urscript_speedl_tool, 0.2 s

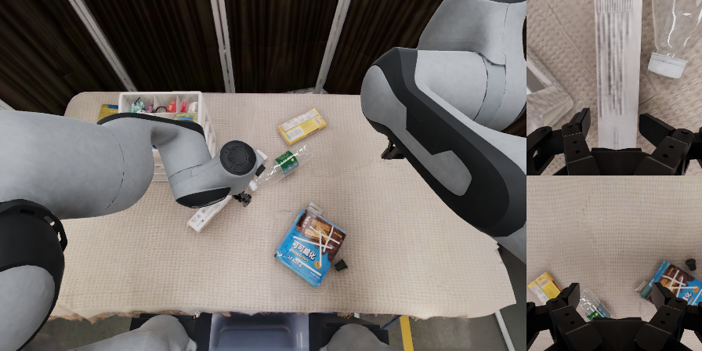R 261 544 302, 1 100 -2, -4 -2 -100, 78. L -108 797 272, -18 97 14, 74 23 -63, 55. Camera 841, 0 93 37, 100 0 0

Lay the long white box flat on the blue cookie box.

speedl(in_tool([0.000, 0.000, 0.000, 0.00, 0.00, 0.00]), a=5) # right
rq_move(21) # right
speedl(in_tool([0.001, 0.002, 0.001, -0.02, -0.01, -0.01]), a=5) # left
rq_move(91) # left
